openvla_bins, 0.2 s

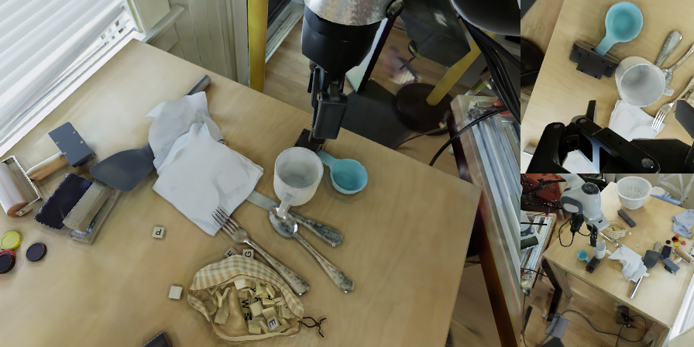R 79 -83 421, -2 47 88, -5 88 -47, 88. Camera 535, 0 -45 -89

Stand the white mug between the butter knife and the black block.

128 128 128 128 128 128 254
